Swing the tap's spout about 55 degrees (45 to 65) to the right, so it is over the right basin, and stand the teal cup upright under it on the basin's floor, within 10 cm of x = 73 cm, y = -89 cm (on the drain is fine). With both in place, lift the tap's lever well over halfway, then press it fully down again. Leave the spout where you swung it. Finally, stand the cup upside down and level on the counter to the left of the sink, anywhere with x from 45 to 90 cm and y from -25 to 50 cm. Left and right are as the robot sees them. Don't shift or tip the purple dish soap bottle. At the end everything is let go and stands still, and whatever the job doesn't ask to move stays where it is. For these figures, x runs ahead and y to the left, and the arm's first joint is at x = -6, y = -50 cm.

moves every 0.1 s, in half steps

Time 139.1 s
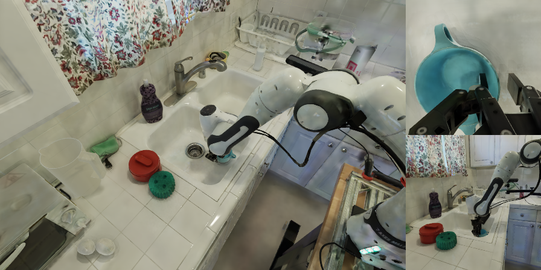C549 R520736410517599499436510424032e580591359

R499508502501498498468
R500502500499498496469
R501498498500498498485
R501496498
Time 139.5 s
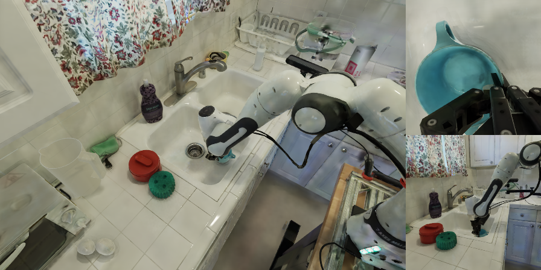C549 R519737410518598500436511424004e579593359

R501496498
R504496499
R504496499
R501496498
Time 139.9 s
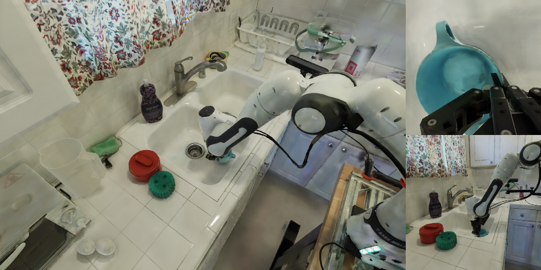C549 R519737410518598500437512423004e579593359

R501496498
R501496496
R497474497
R493452496
R491430496
R490416492
R495434487
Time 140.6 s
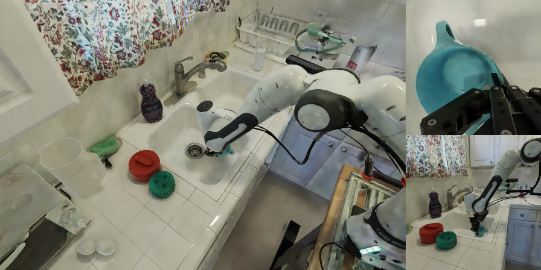C549 R517730412518598501437513423004e580589358

R501458481
R507480478
R509496479
R507498480
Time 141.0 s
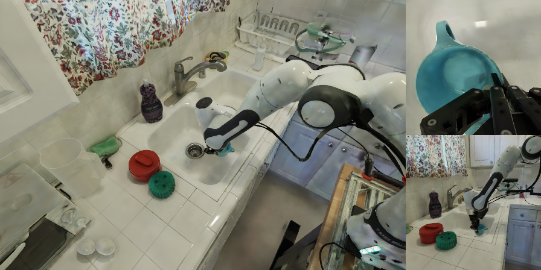C549 R518726411519598501437513423004e580586357

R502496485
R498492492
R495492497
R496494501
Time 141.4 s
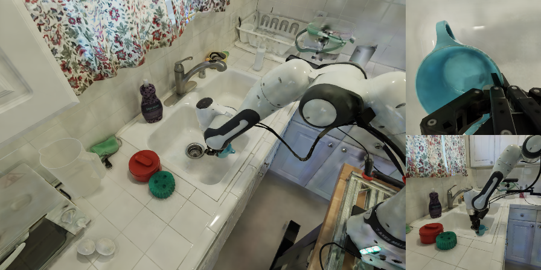C549 R518726410518598500437512423004e580585357

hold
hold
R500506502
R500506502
